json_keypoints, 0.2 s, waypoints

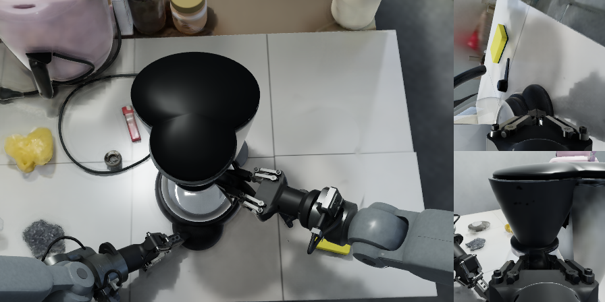R 463 0 165, 44 83 -35, 88 -47 0, 28. L 389 75 19, 41 -75 -52, -33 41 -85, 0. Camera 121 4 1244, 35 -1 -94, -3 -100 0
{"right": {"points": [410.7, -99.2, 206.3, 441.9, 11.6, 164.5, 484.6, -11.0, 164.5]}, "left": {"points": [340.5, 164.6, 82.0, 386.2, 78.8, 10.9, 392.8, 70.6, 27.9]}}

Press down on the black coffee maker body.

{"right": {"points": [411.9, -99.3, 206.5, 436.0, 15.2, 164.6, 493.3, -15.3, 164.6]}, "left": {"points": [340.9, 164.6, 80.8, 386.0, 79.2, 9.0, 392.6, 70.8, 25.9]}}
